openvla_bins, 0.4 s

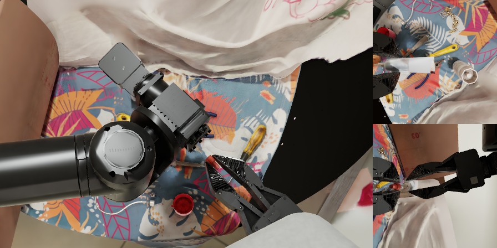R 46 67 975, -70 -69 17, 71 -65 28, 13. L -6 17 979, 4 12 99, 70 -71 5, 24. Camera 1088, 0 -25 -97

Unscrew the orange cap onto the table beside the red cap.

126 151 142 115 150 115 21 134 107 155 121 118 102 49
